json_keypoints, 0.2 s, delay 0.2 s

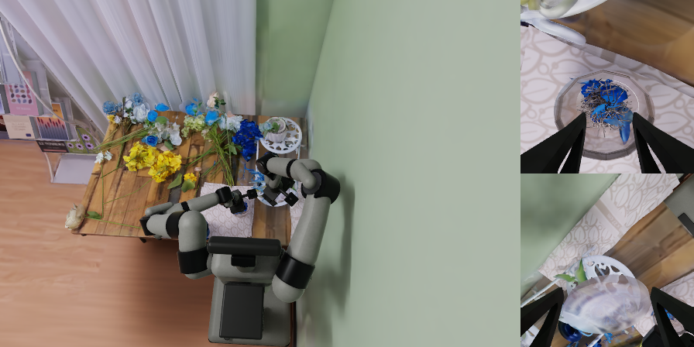R 324 -123 259, 5 -38 -92, -72 63 -30, 88. L 335 68 59, 9 -24 -97, -94 -35 0, 46. Camera -160 -37 1362, 46 1 -89, 6 -100 2
{"right": {"points": [318.4, -77.4, 370.1, 362.5, -157.3, 275.4, 285.3, -89.5, 243.4]}, "left": {"points": [324.1, 96.9, 174.5, 304.2, 56.1, 58.7, 365.9, 79.1, 58.7]}}

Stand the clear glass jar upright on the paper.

{"right": {"points": [318.3, -77.2, 370.1, 357.4, -152.7, 273.4, 290.2, -93.7, 245.5]}, "left": {"points": [324.6, 100.6, 186.5, 303.9, 59.6, 70.6, 367.3, 83.2, 70.7]}}
